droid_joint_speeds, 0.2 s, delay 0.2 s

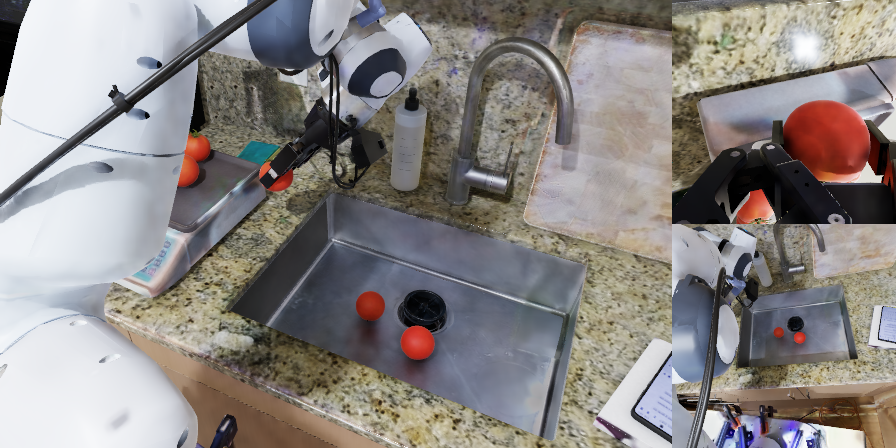R joints -6 29 14 -103 31 104 -102, 527 207 280, -41 54 -73, -91 -20 36, 57. Camera -92 -307 825, 66 41 -63, 53 -85 0

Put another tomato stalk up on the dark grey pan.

[0.09, 0.33, 0.29, 0.14, 0.37, 0.37, -0.63, 0.80]
